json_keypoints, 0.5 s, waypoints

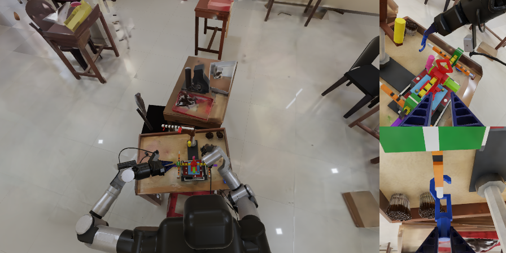R 550 -111 156, 48 0 -88, 4 100 2, 14. L 400 130 283, 35 -86 -38, -80 -48 36, 22. Camera 51 19 1338, 50 -1 -87, -4 -100 -2
{"right": {"points": [492.1, -110.9, 261.2, 549.1, -128.6, 155.7, 550.5, -94.3, 156.3]}, "left": {"points": [358.1, 233.0, 328.5, 382.6, 119.9, 290.3, 416.6, 140.3, 275.2]}}

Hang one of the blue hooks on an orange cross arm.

{"right": {"points": [486.4, -111.6, 260.2, 542.6, -124.3, 154.5, 543.6, -104.3, 154.5]}, "left": {"points": [358.0, 233.2, 328.5, 382.5, 120.1, 290.3, 416.5, 140.6, 275.1]}}
